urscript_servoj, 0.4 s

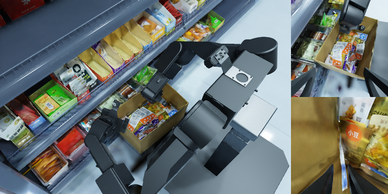R joints -64 -8 126 -61 40 83 -25, 379 -73 309, 1 -55 -83, 7 83 -55, 25. L joints 11 -54 -10 97 66 -63 -52, 344 257 538, 21 -75 -63, -97 -26 -1, 84. Camera -86 559 1455, 38 -42 -83, -74 -67 0
servoj([-1.1198, -0.1441, 2.2043, -1.0639, 0.7043, 1.4521, -0.4277]) # right
rq_move(191) # right
servoj([0.1924, -0.9367, -0.1821, 1.6888, 1.1585, -1.0966, -0.9161]) # left
rq_move(41) # left

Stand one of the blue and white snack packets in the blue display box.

servoj([-1.1222, -0.1532, 2.2161, -1.0497, 0.7055, 1.4431, -0.4399]) # right
rq_move(218) # right
rq_move(42) # left
